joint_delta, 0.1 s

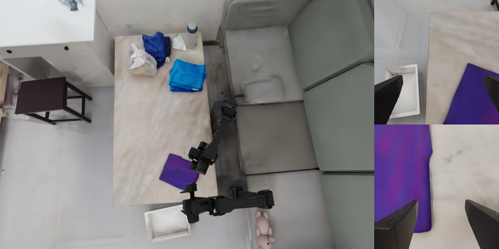R joints 60 116 102 -68 19 88, 258 51 114, 36 -4 -93, -46 -88 -14, 48. L joints 0 71 73 -45 0 0, 353 288 265, 74 -1 -67, -1 -100 0, 86. Camera 321 119 1363, -2 -22 -97, -100 7 0

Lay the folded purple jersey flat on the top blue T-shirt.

R483535517519496477496
